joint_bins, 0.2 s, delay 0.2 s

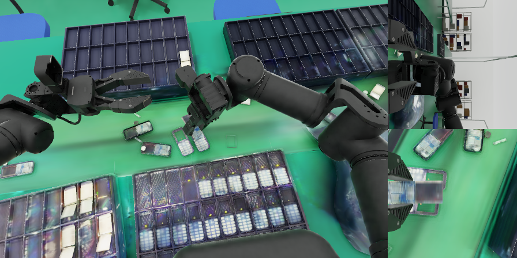R joints -71 -25 73 -81 -148 57 -73, 441 -8 96, 4 16 -99, 39 -91 -13, 37. L joints 69 123 41 -92 99 -35 -62, 458 108 345, 0 -100 0, -100 0 -1, 51. Camera 155 36 782, 39 -5 -92, -14 -99 0

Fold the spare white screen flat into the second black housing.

125 129 137 131 127 123 131 63 128 128 128 128 128 128 128 122
